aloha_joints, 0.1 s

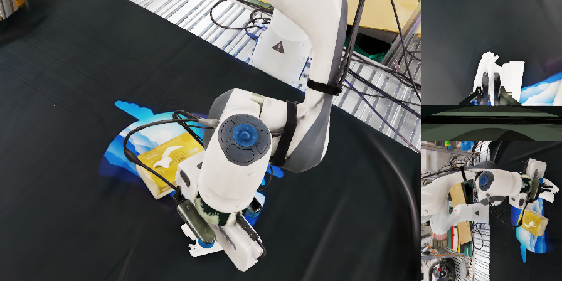R joints 3 27 8 -122 -9 150 85, 559 110 32, 0 0 -100, -38 -93 0, 5. Camera 883 191 765, -57 -21 -79, -52 84 14
[0.046, 0.478, 0.143, -2.136, -0.151, 2.610, 1.476, 0.06]

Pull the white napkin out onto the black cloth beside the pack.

[0.043, 0.469, 0.145, -2.144, -0.150, 2.609, 1.474, 0.00]
